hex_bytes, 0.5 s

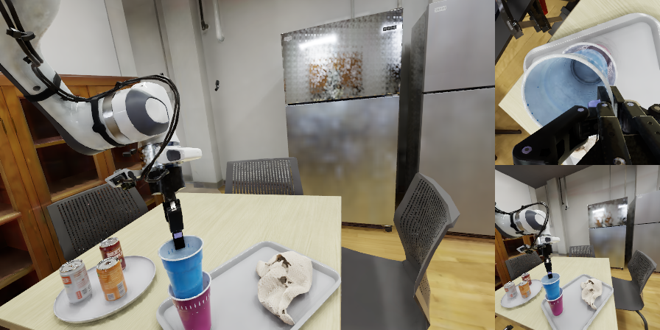R -184 286 500, 9 96 -25, -38 27 88, 6. Camera 490, -3 25 97, 99 11 0

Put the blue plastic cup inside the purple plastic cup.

80A86593E8077F8807EC2
